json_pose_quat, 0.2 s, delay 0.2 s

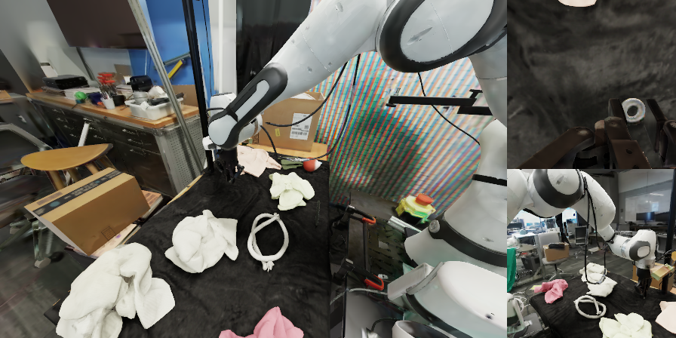R 687 35 41, -3 2 -100, -99 -11 2, 16. Camera 330 459 481, 41 -71 -57, -86 -52 3
{"arm": {"position": [0.687, 0.035, 0.041], "rotation": [0.002, 0.746, -0.665, -0.015], "gripper": 0.016}}

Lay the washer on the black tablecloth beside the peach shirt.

{"arm": {"position": [0.696, 0.033, 0.015], "rotation": [0.000, 0.741, -0.672, -0.001], "gripper": 0.000}}
